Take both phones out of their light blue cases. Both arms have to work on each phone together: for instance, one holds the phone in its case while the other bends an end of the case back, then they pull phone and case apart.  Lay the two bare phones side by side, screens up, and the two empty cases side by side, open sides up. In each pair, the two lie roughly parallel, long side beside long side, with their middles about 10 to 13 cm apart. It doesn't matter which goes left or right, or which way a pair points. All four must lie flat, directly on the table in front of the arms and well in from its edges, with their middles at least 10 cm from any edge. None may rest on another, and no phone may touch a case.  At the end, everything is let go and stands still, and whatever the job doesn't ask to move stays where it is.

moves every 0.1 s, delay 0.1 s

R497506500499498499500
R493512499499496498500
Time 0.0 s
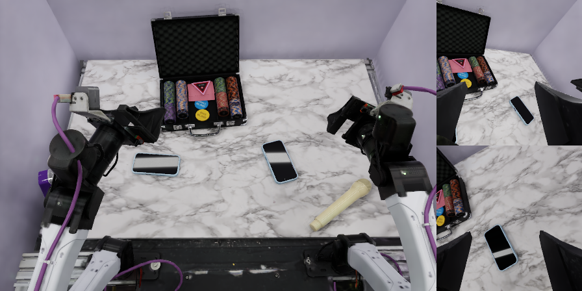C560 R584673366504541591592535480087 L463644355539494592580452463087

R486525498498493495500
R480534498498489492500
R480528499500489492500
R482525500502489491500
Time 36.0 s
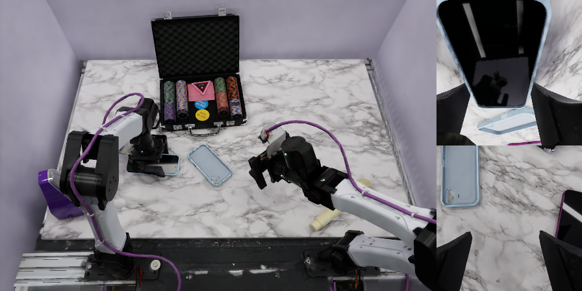C560 R532713356448556564577498564086 L456738366500600497506503600075

R473509481489495491500 L516469497501508497490
R475509482490495491500 L518469495501509496490
R473508481490495491500 L528469493501515494490
R473509480490495491500 L535470491500519492490
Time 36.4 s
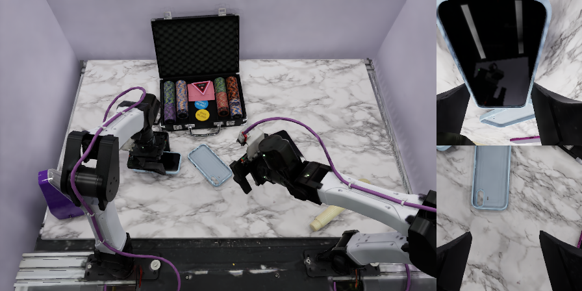C560 R520711351444561556570499571086 L459734366500600496509504599075

R479510483491496491500 L533473491500518492490
R485511486492497492500 L538474489500520491490
R492512488493498492500 L540477487498522490490
R498513491494500493500 L546477485497525489490
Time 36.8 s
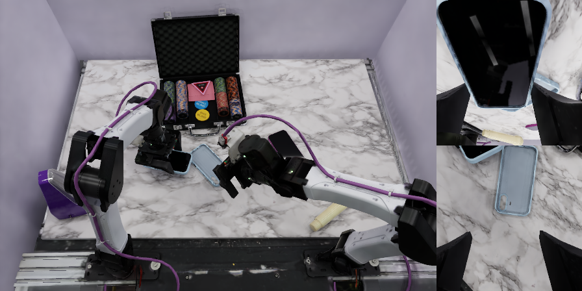C560 R510709347442566549564500576086 L468730365505600495525504597075

R502514494495500493500 L550477485497527488490
R506515496496501494500 L548477483496526488490
R508514498496502494500 L543477483496524489490
R507513498497502495500 L534479485497519491490
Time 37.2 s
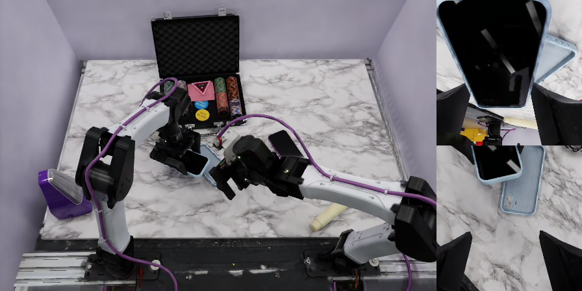C560 R508709346443567546563500577086 L482726362512599490548504588075

R507513498497502495500 L528480486498515492490
R506511499497502496500 L524481487498512493490
R505508499498501497500 L522481489498510494490
R503505500 L520482491499509494490
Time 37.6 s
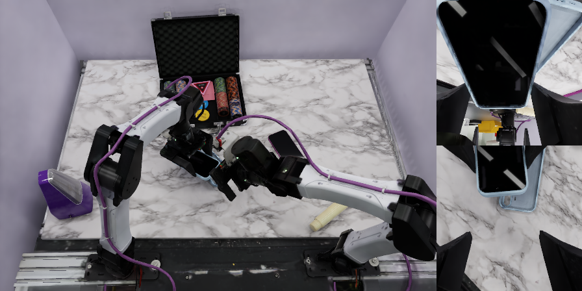C560 R509712345445570545564500577086 L489724360514598486559503581075

R502502501 L517483491499507495490
L515484491499505495490
L515484492499504496490
L515484493500503496490
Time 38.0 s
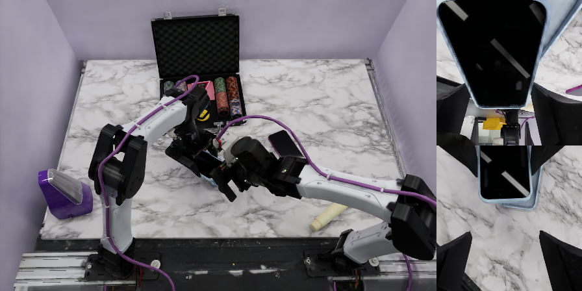C560 R510712345446571545564500577086 L492724359515598484562503578075

L515484493500503496490
L514484493500502496490
L512484495500501496490
L510485496499501496490
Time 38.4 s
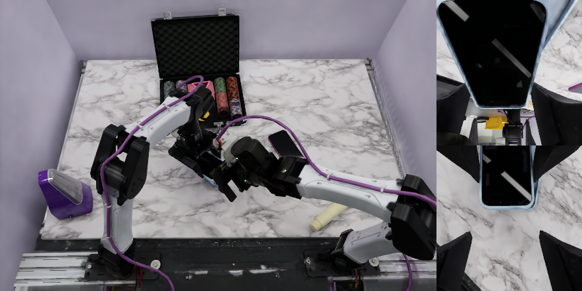C560 R510712345446571545564500577086 L495723358515598484564502577075

L508486496499501496490
L507486496499501496490
L507486495499501497490
L507486495500501496490
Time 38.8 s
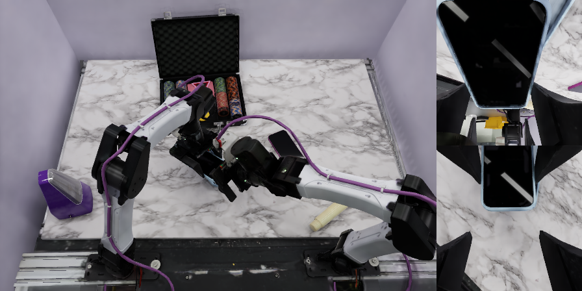C560 R510712345446571545564500577086 L495723358515597484564503577075

L506487496500501497490
L504491496
L502492498
L501493500
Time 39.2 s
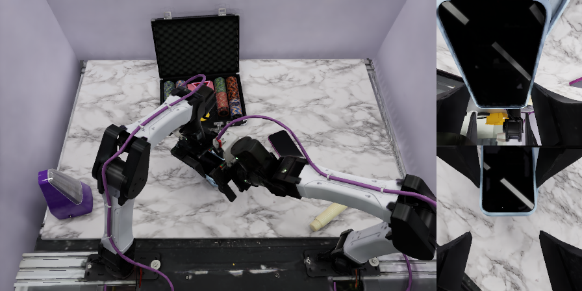C560 R510712345446571545564500577086 L497721357517597482565503576075

L501494501
L501494501
L500495501
L500496501
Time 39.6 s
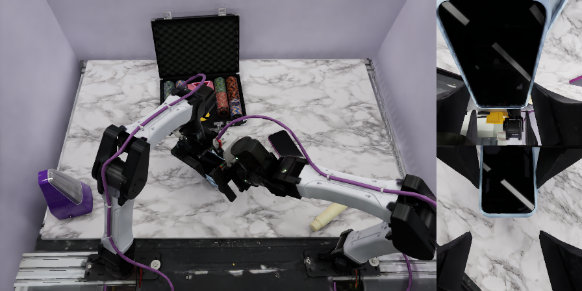C560 R510712345446571545564500577086 L497720356517597482565502576075

L500498501
hold
L500502501
L500502501
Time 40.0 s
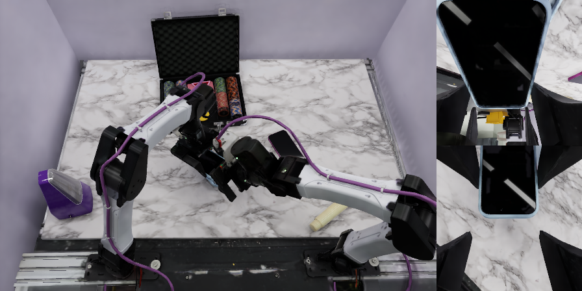C560 R510712345446571545564500577086 L497719357518597483565501576075

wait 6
R499501501
R498502502
R495505506
R493506510501499500500
R488506514
R484503516502498501500
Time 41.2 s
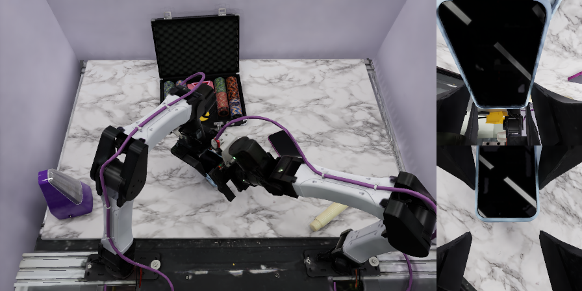C560 R509715346448572545565500576086 L497719357518597483565501576075

R480499517502497502500
R476493518503497503500
R477487517503497505500
R479486514503498505500
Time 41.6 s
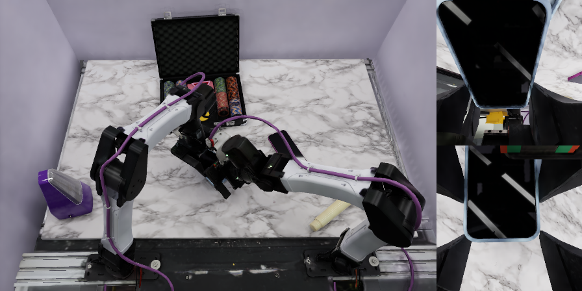C560 R506720350450574544565498576086 L497719357518597483565501576075

R485486509503498504500
R489486506502498504500
R491486505502498503500
R491486504502498503500
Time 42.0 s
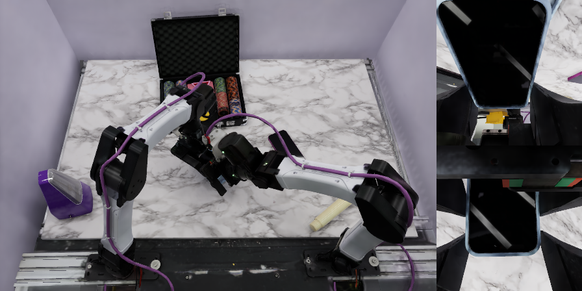C560 R504720352449573545565499576086 L497719357518597483565501576075

R491486504502498503474
R492487504502498503474
R493490503502498502482
R494491503502499502487
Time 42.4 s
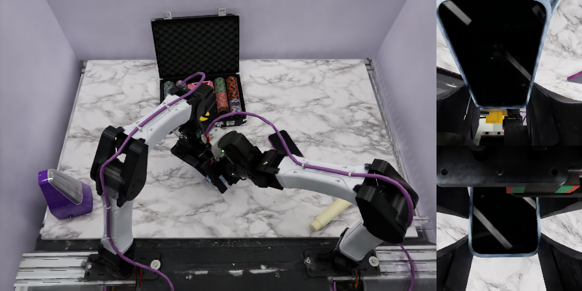C560 R503719352448573544564499577075 L497719357518597484565501576075

R495493502507499509487 L499502499
R496495501513499515487 L499502499
R497497501518499522490 L499502499
R500496500521499524490 L501500498
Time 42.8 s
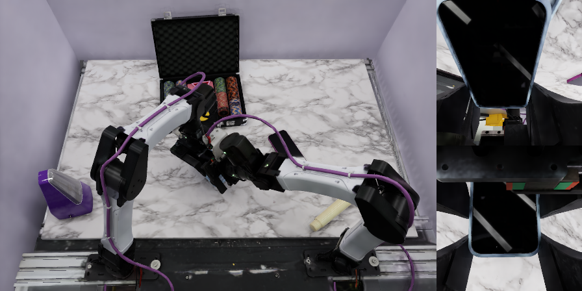C560 R503720353444568547564500577075 L497720357517597484565501576075

R500496500521499524490 L501498498
R500498500521499524490 L500498498
R500500498521499524490 L500498498
R501502497521500523490 L500498497
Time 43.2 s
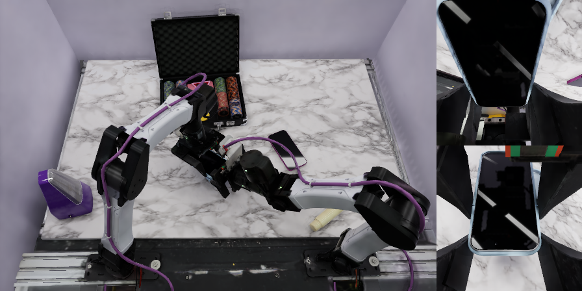C560 R503720353430543557564501577075 L497720357516597485565501576075

R501504497521500523490 L500498497
R502505496521500522490 L501497495
R504503494515500515490 L503496494497500497490
R506502493509500508490 L504496494497500497490
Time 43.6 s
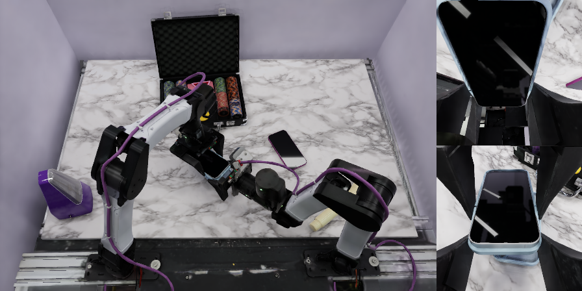C560 R501722355423513563563501577075 L496721358515598486564501576075

R508500492504500502490 L505495493497500497490
R507501492 L504496494498500497490
R505501493501500499514 L502497495
R504501494501500499512 L502497495
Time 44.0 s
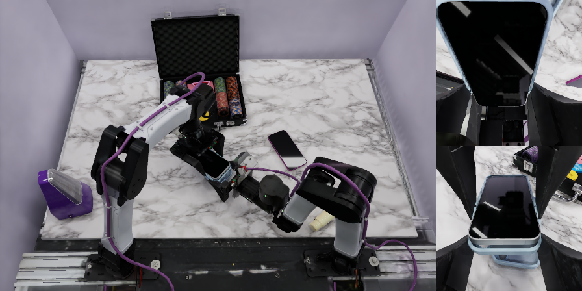C560 R502722354423506563563500577075 L497720358517597485564501577075

R503501495501500499511 L501497496
R504502497 L495501502503500503490
R505502498495501495500 L492502507505500505490
R505501498490501490500 L491503508505500505490
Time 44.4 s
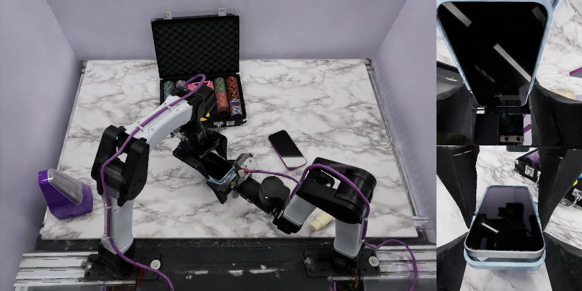C560 R501720353422504563563498578086 L499719355522595479565501576075

R505498498485501484500 L492503508505500505490
R504494499482501481500 L493503508504500504490
R504502499479502477500 L495502506503500503490
R507513496477502475500 L498502505502500502490
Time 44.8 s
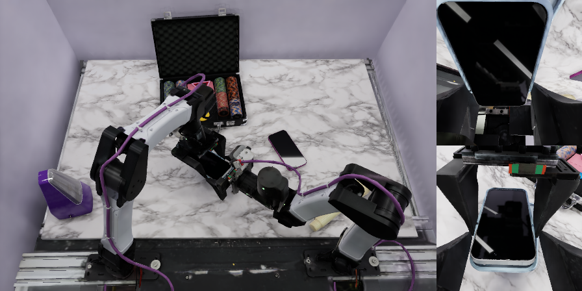C560 R500714354423515562562497578087 L498719355519596482565501576075

R510519495479502479500 L500502504
R512519492480502480500 L502501503
R513515492480502481500 L503501503
R512510492481502483500 L503501502
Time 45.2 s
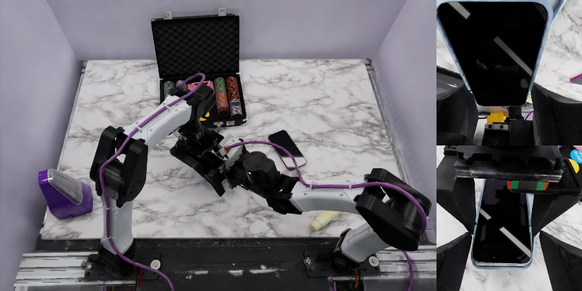C560 R500714355428537559562496578087 L497719356517597483565502576075

R512504493482502484500 L503501502
R513504491482502484500 L503501502
R513504491485502488500 L503500502
R513507492488503491500 L502500502
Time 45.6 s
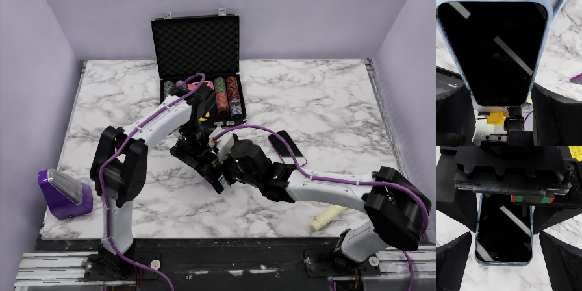C560 R499712354434552554561495579087 L497719356517597483565502576075

R515514491489503493500 L502501502
R513513493491503495500 L501502500
R510508495493503497500 L501502499
R508505497494503499500 L501502499
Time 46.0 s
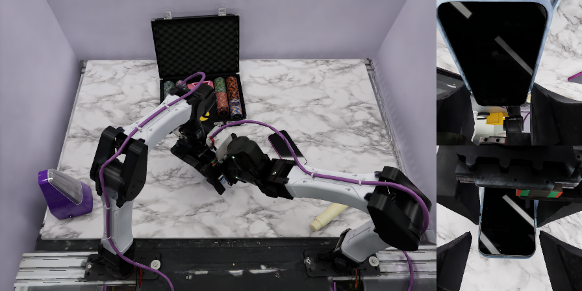C560 R501714353437558551561496579087 L497719357518597484565501576075

R506503498495503499500
R504500499497502500500
R501498499
R500497500
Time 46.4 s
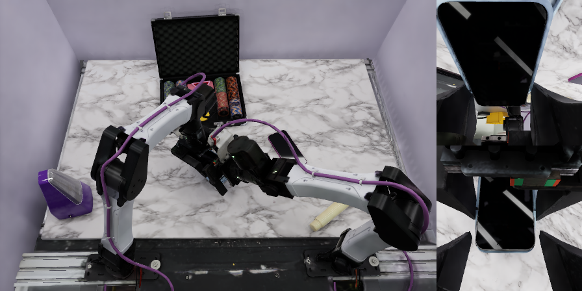C560 R503715352440562550563499578087 L497719357518597483565501576075

R499496501
R499496501
R499496501
R499497501
R499497501
R499497501
R499498501
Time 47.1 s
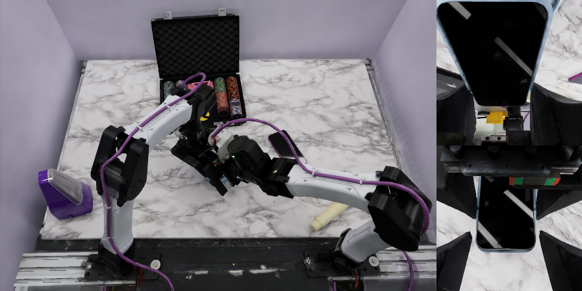C560 R503715352440562550563499578087 L497719356518597483565501576075

R499498501
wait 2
R499498501
R499497501
R499496501
R500495501
R500497501
